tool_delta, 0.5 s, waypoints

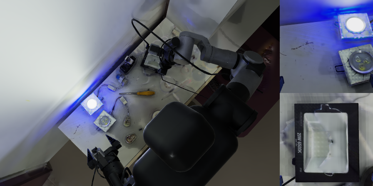R 107 1389 332, -31 95 5, 33 6 94, 103. L -195 1349 -66, -51 55 66, 79 -2 62, 103. Camera 1469, 0 99 12, 100 0 0

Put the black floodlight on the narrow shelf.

R503501515500499500500
